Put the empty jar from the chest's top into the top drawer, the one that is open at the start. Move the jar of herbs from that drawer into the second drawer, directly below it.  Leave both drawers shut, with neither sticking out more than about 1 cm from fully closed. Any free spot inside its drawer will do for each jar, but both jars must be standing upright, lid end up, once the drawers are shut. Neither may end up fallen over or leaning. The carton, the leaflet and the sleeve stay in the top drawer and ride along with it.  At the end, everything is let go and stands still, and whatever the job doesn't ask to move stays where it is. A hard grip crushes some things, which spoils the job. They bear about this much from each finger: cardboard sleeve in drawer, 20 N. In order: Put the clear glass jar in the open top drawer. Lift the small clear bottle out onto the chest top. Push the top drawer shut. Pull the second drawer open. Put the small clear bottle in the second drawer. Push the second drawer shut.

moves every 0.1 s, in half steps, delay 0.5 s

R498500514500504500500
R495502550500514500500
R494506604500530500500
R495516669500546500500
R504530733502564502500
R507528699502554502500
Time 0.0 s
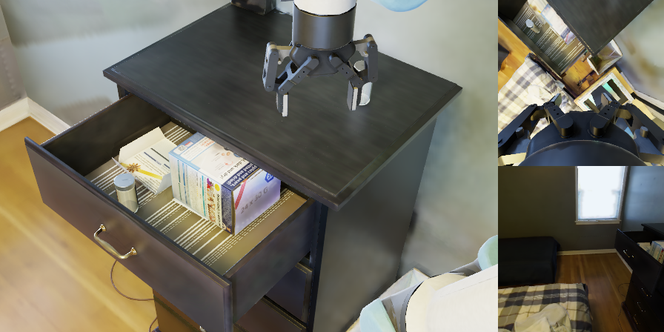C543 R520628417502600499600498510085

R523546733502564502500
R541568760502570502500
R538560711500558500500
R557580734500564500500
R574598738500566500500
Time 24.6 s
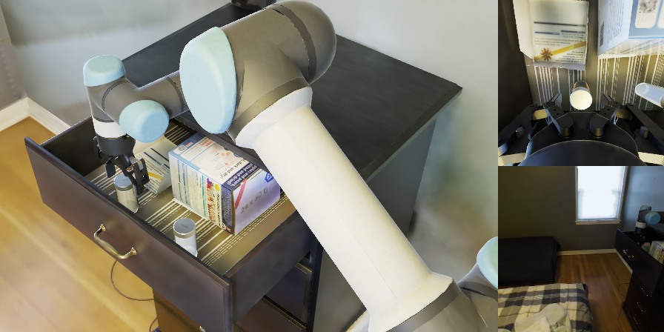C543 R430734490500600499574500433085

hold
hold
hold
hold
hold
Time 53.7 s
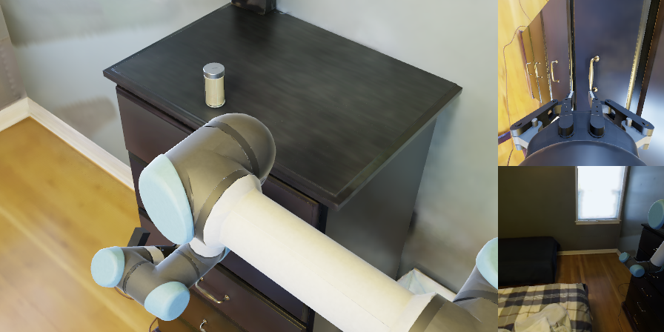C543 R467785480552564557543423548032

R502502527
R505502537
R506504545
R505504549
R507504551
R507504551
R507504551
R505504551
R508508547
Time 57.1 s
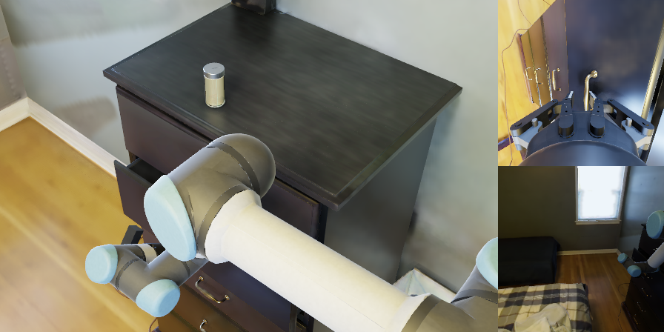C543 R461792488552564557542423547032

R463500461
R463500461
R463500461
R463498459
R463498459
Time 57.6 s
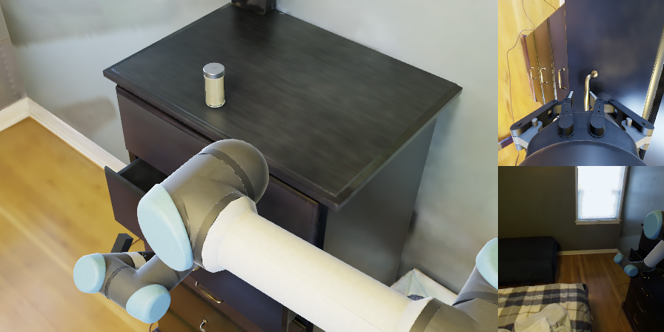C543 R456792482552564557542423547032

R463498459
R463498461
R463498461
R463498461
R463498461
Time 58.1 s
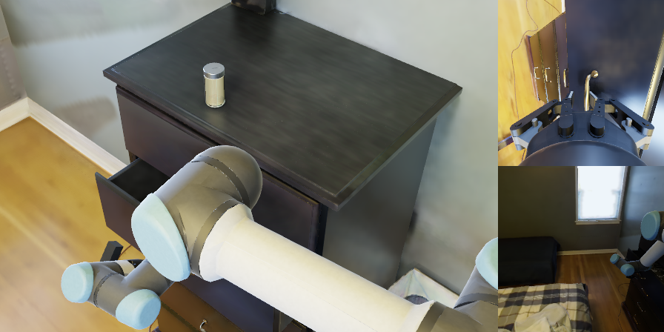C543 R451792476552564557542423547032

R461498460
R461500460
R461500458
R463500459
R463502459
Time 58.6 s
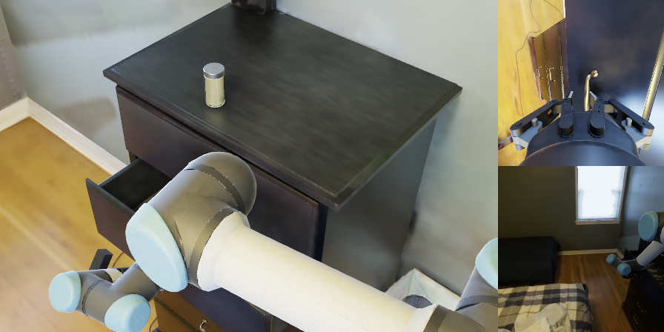C543 R446792471552564557542423548032

R465502459
R465502459
R465502459
R465504459
R465504459
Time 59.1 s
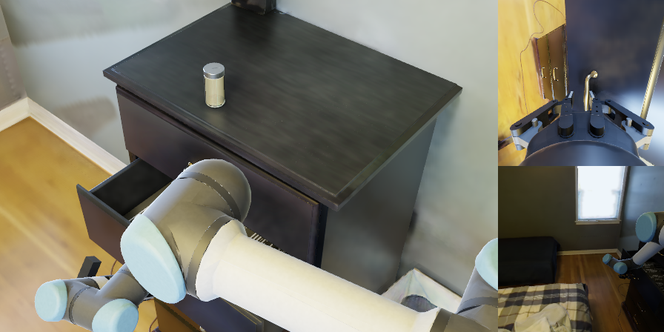C543 R441792465552564557542423548032

R465504459
R465504459
R465504459
R465504459
R467504461
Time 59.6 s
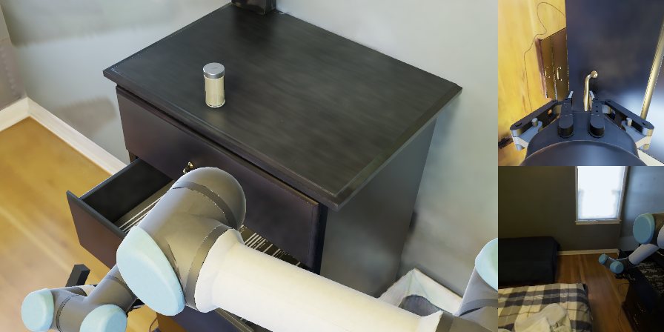C543 R436792460552564557542423548032

R469504463
R472500468
R476496470
R479484475
R483474477
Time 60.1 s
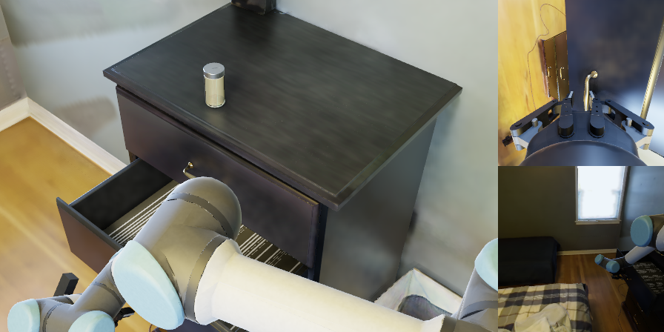C543 R431792454552564557542423548032

R485464480500500502506
R482456483500500502506
R482452483500500502540
R482448485500500502540
R480448485500500502540
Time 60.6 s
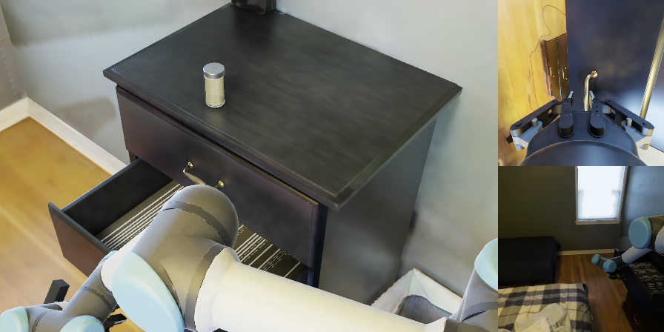C543 R427791450552564557542423548032

R480446485500500502538
R480446483500500502531
R480446483500500502517
R482450485500500502512
R484452486500502502510
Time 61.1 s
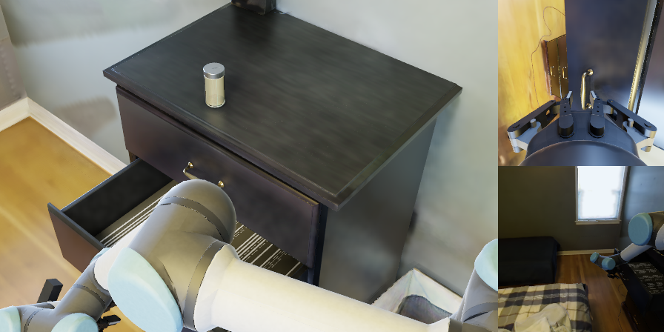C543 R426786447552564557542423548041

R487462490500502502509
R489472492500502502509
R492480497502500502506
R494486499
R494490499
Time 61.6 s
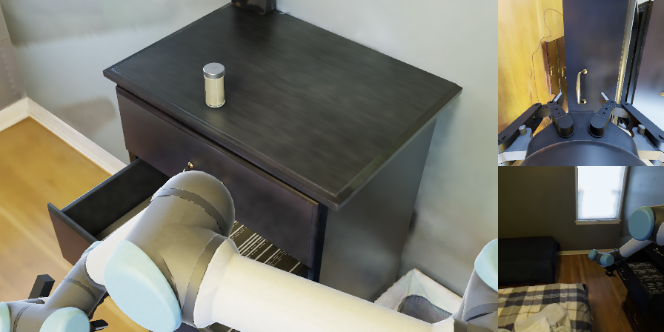C543 R423779445552564557542423548076

R494490501
R496490501
R496492501
R498496502
hold
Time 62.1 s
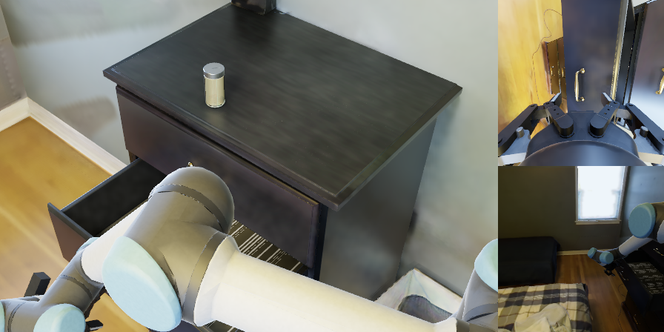C543 R423777444552564557542423548085

hold
hold
hold
R502486514499506504500
R506442557504522517500
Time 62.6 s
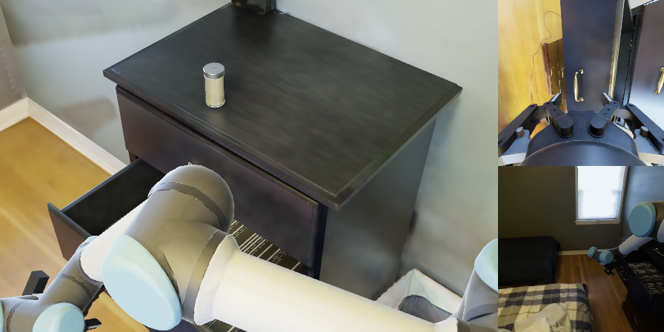C543 R422775444551564557543423548085

R518376622511544536500
R540300691521570555500
R539322671520562549500
R572268714526580564500
R563322662520562549500
R602268702528582562500
R586320653522564547500
R630264687530582561500
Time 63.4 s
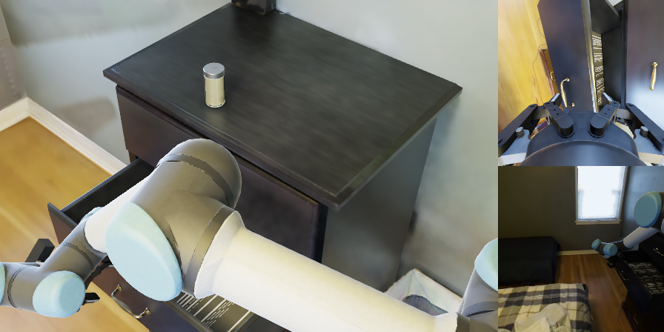C543 R423763456551568552559428537085

R608316642524564548500
R651270664530580559500
R622324624524562546500
R659288635529576554500
R624340598523558539500
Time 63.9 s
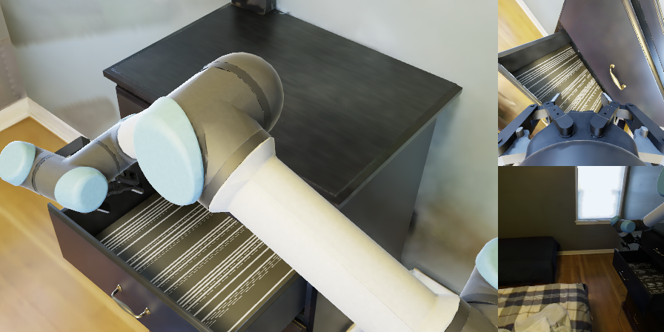C543 R434732484548577543585447501085

R650320599526566546500
R652324587526564544500
R635348573523556537500
R600390550516540528500
R565434529510524517500
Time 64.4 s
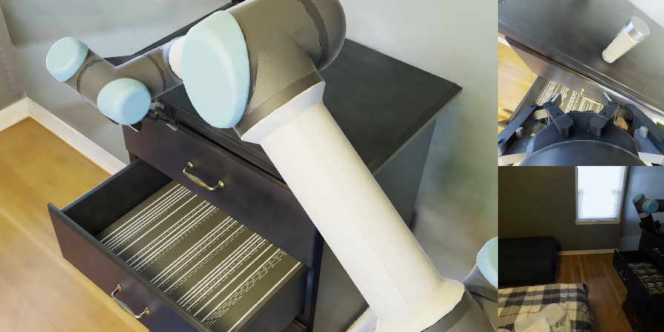C543 R453701506541583538589473463085

R536466515505512509500
R517484506501506504500
R510494503
R506498503
hold
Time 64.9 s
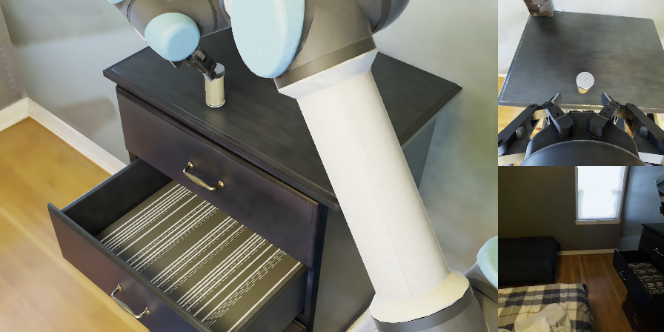C543 R473677518534586537576498435085

hold
hold
hold
hold
hold
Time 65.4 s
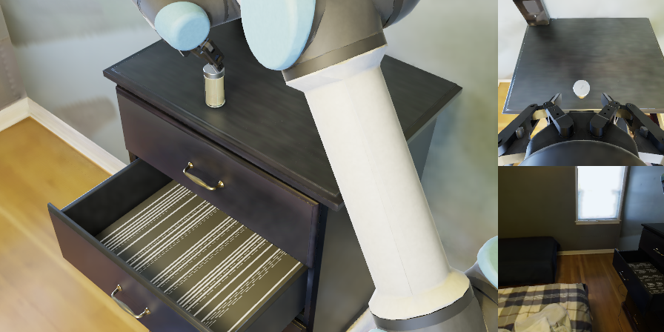C543 R476674519534586537574500433085

R500508502
R501514504
R507524509
R511534512
R514542516
R514548516
R514550516
R514548516
R514546516
R512544514
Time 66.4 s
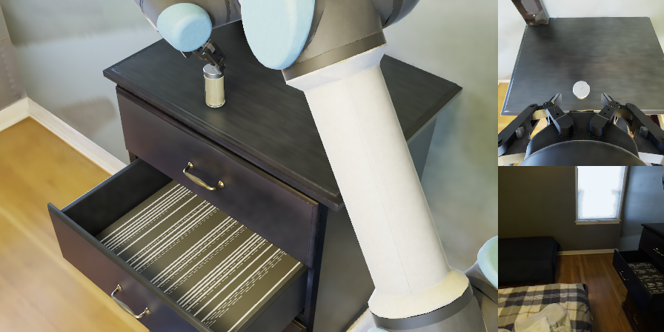C543 R477676521533587537574500433085

R513540512
R509532509
R507528507
R507526507
R505522505500500500479
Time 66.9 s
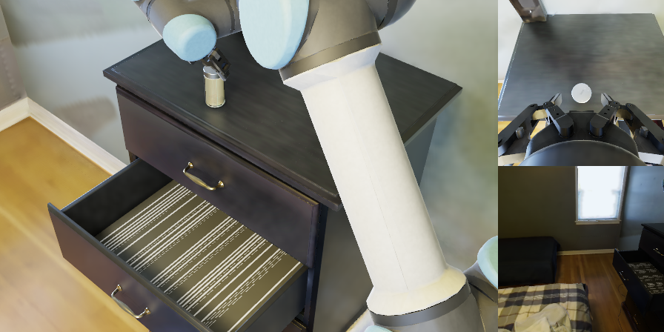C543 R479682523533587537574500433085

R504518503500500500479
R502514500500500500461
R502512500498500500461
R500510500498500500460
R500508500498500500466
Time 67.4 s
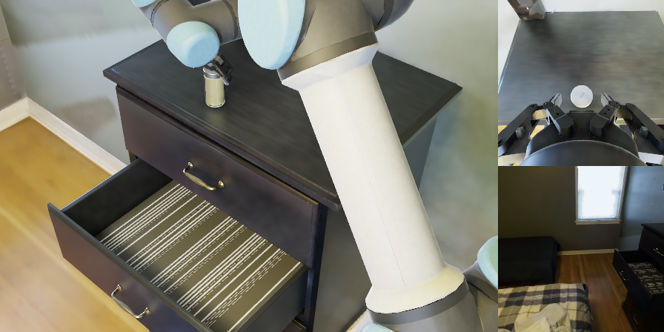C543 R480685524533587537574500433085

R500506500500500500466
R498500500500500500478
R498492500500500500481
R500486500500500500482
R500474500500500500482
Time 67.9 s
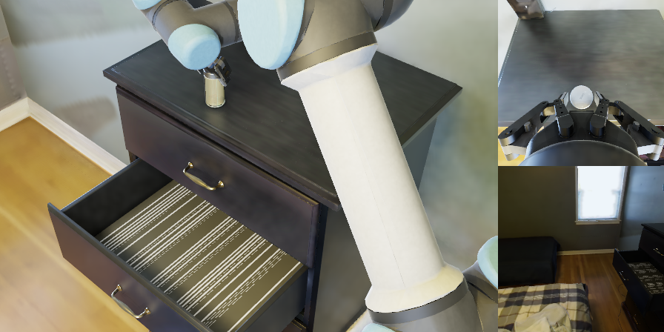C543 R480687524533587537574500433046

R500464500
R500456502
R498452502
R498458502
R498466502
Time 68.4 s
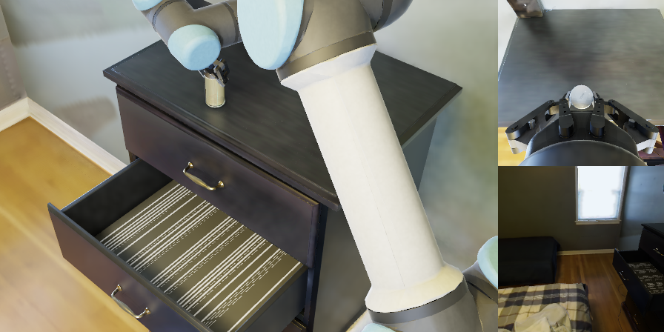C543 R480687524534587537574500433042

R498474502
R498478502
R498482502
R498488502
R500492502
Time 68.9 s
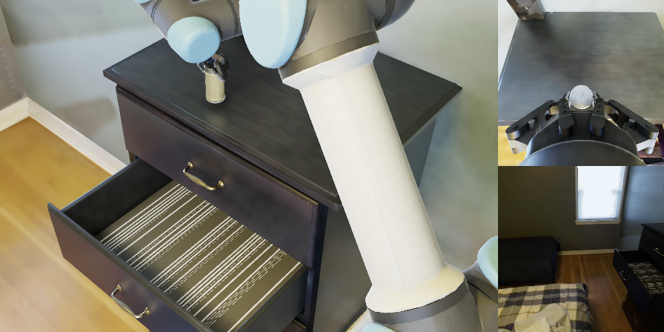C543 R480683524534587536574499433042

R500498500
hold
R500504500
R500506500
R500506500
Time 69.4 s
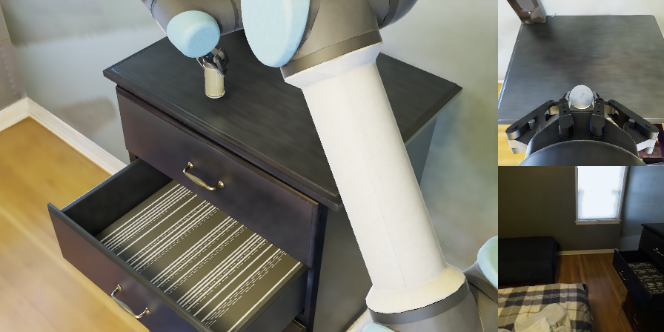C543 R480680524533587537574500433042

R500506500
R500504500
R500504498
R500506498
R495506475
R482508411
R472512325
R471512240
R477508273
R493510241
R509512245
R517510276
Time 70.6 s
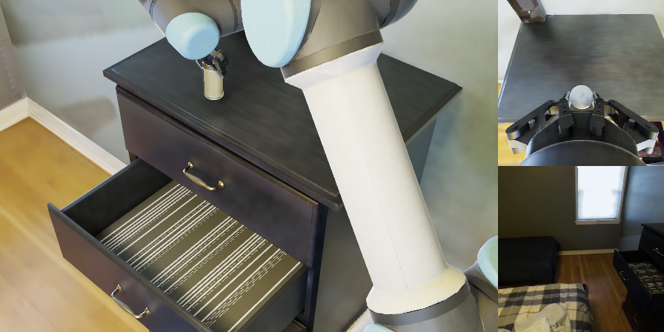C543 R479681519534587537574500433042

R519506335
R514502397
R510498445
R506496475
R502494488
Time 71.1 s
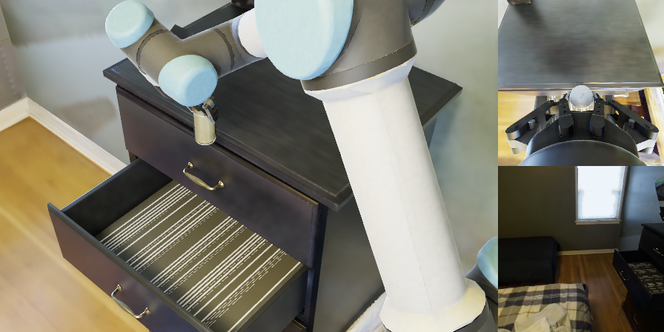C543 R477684481534587537574499433042

R501494494
R500494498
R500494500
hold
hold
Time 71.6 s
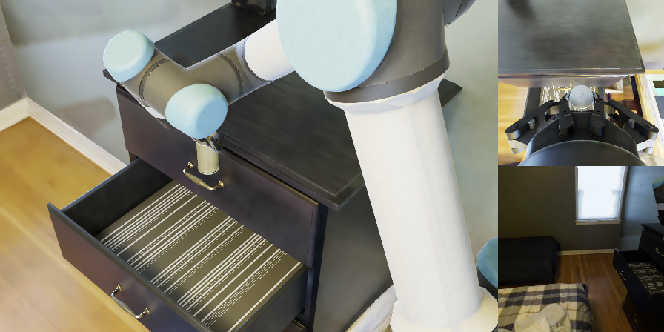C543 R478685468534587537574500433042

hold
hold
hold
R495514503
R486548512
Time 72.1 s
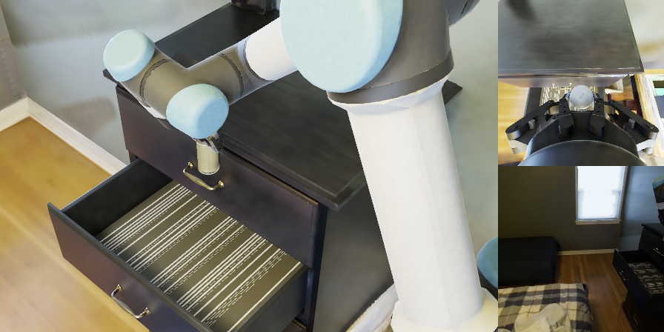C543 R478684468533587537574500433042

R475600523
R463664531
R457730532
R464698525
R469740518
R479774505
R488726500
R498760486
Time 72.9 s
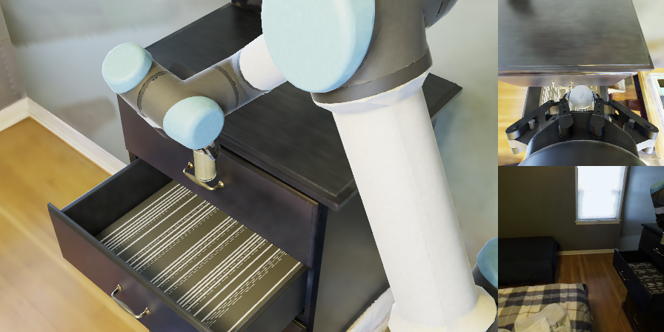C543 R476693470533587537574500433042

R512780469
R514726472
R526738457
R535728448
R542714445
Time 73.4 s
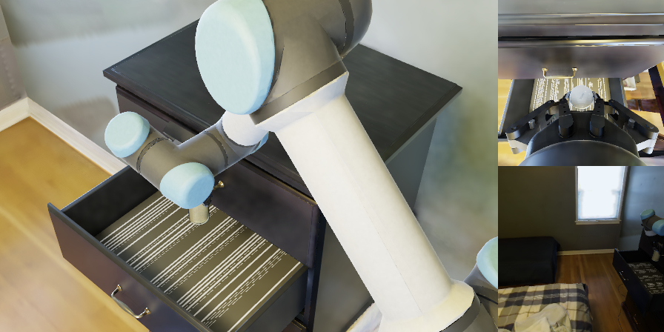C543 R471732473533587537574500433042

R539676451
R529622464
R520576474
R510542483
R505524491
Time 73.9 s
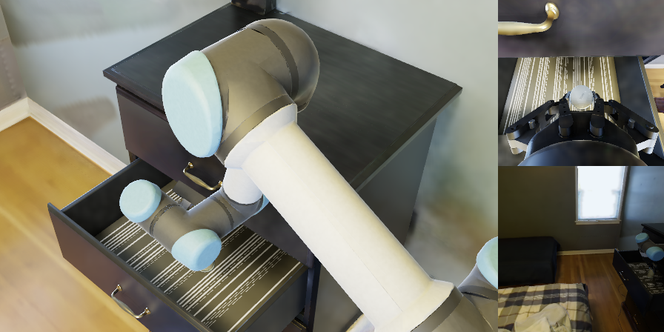C543 R474764469533587537574500433042

R503514492
R503510494
R503508496
R503504496
hold
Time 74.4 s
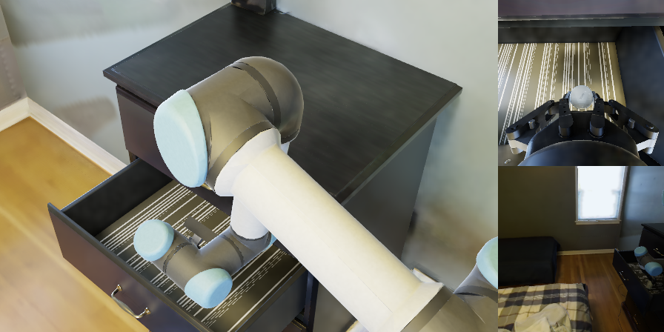C543 R477781464533587537574500433042

hold
hold
hold
R500504500
R500508500
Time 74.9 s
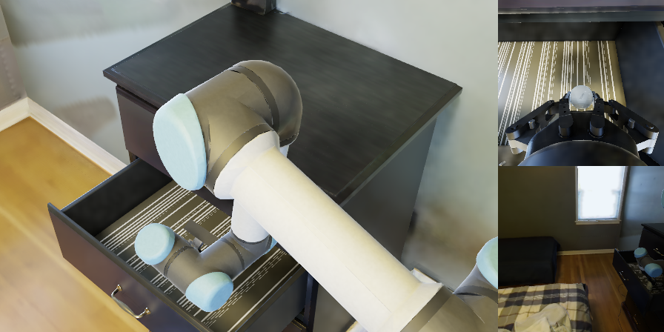C543 R478783464533587537574500433042

R500516500
R500522502
R500522502
R500520502
R500514502
R500508502
R498504502500500500514
R498502502500500500514
R498500502500500500514
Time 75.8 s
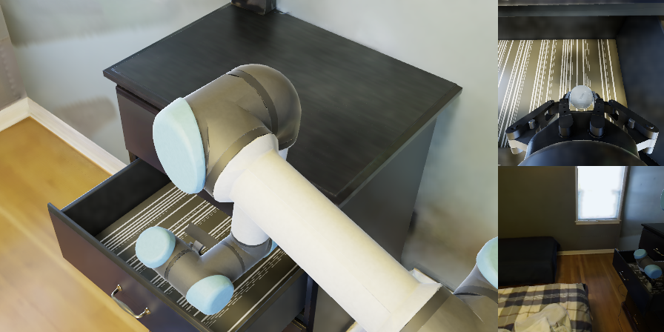C543 R478785463533587537574500433042

R500500502500500500514
R500500500500500500514
hold
hold
hold
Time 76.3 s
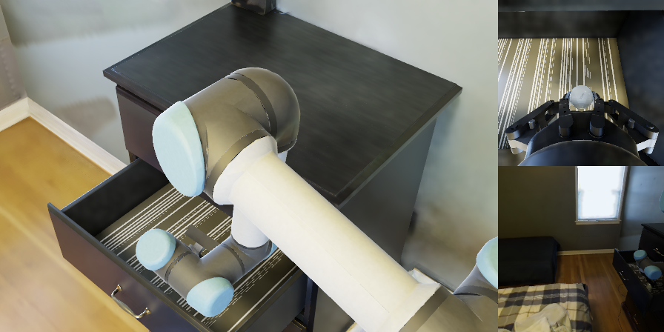C543 R478786463533587537574500433042

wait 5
R500500500500500500518
R500500500500500500518
R498494498500500500518
R495488495500500500518
R491478491500500500523
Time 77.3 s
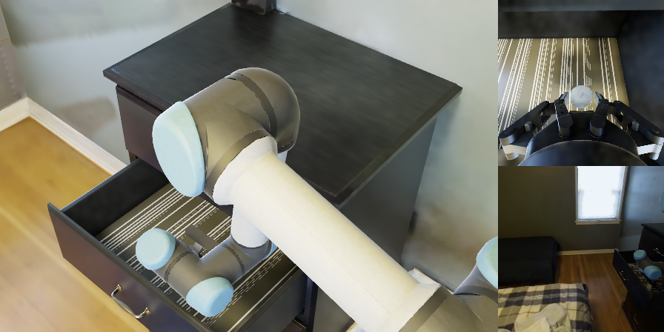C543 R478786464533587537574500433056

R486466488500500500511
R484458488500500500511
R480452485502500500511
R480450485502500500506
R480452487
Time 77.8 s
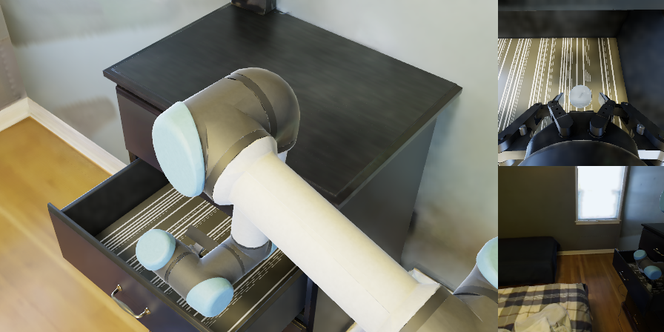C543 R478786463534587537574500433074

R481456489
R481458489
R485468494
R488476496
R490482501
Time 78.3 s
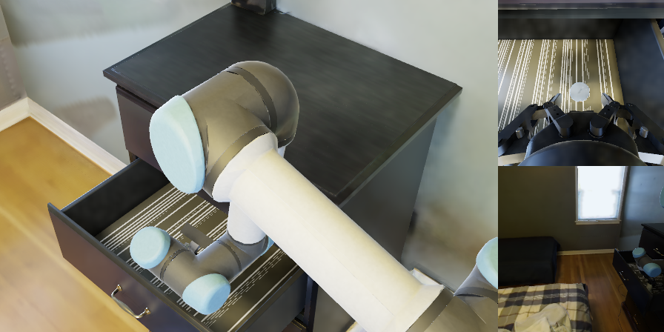C543 R476781461534587537574499433085

R494486501
R494490503
R494490503
R495492503
R495494503
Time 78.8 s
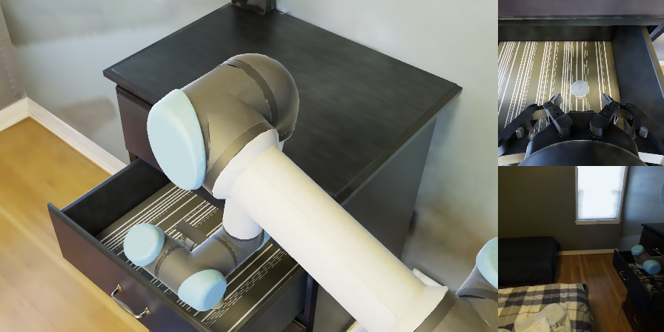C543 R474777459534586537574499433085

R498496502
hold
hold
hold
hold
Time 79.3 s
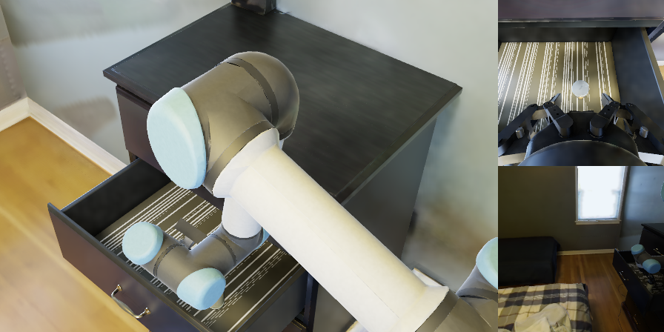C543 R474776459534586537574500433085

hold
R499496496
R495490493
R491480489502500498500
R488470486505500497500
R484464484505500495500
R482460481505500495500
R482458481505500495500
R483458479505500495500
R483458479505500495500
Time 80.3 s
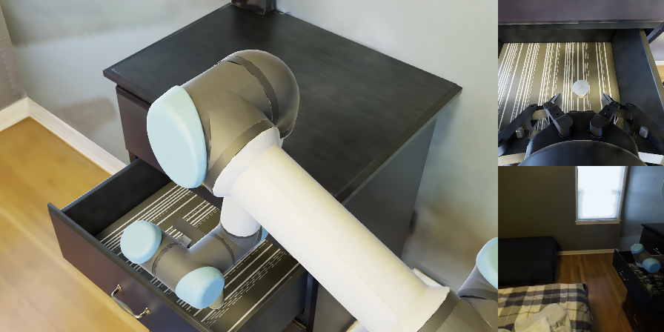C543 R473774458534586538574500433085

R483458479507500495500
R481460479507500495500
R479460479507500495500
R477462479507500495500
R476464481507500495500
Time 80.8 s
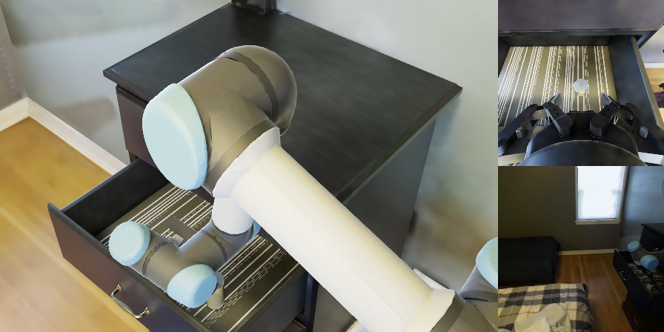C543 R470768455536584540574500433085

R473470478507500493500
R469474478509500493500
R465476477511500491500
R465480479511500491500
R463484479511500491500
